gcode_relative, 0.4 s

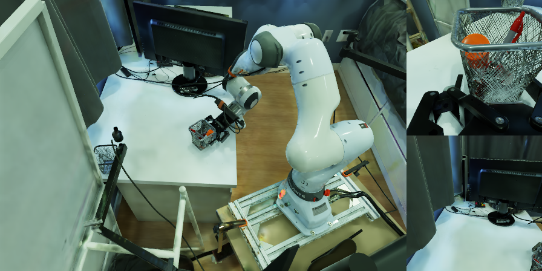R 429 195 29, -21 91 -36, 98 22 -1, 88. Camera -237 499 1038, 54 -25 -80, -41 -91 0

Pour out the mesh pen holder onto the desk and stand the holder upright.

G91 G1 X-0.1 Y-0.2 Z0.9 A-0.3 B0.1 C-0.1 S48.3
